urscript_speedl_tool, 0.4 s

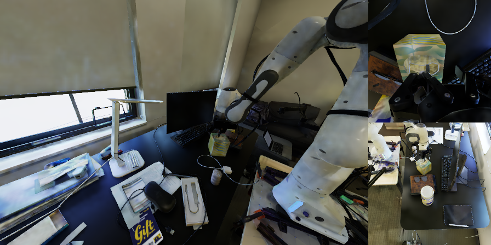R 252 429 676, 0 99 17, -100 0 1, 62. Camera 576, 4 45 89, 100 -8 0

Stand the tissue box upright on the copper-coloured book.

speedl(in_tool([-0.001, 0.001, 0.034, 0.00, 0.00, 0.00]), a=5)
rq_move(76)
